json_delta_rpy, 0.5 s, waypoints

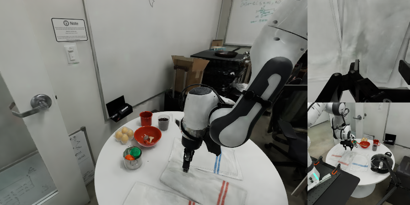R 601 80 99, 1 2 -100, -26 96 1, 68. Camera 449 517 624, 53 -71 -46, -80 -60 0

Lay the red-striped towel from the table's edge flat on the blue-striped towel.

{"arm": {"position": {"x": -6.6, "y": 101.6, "z": -40.4}, "rotation": {"roll": -1.1, "pitch": 0.6, "yaw": 1.4}}}
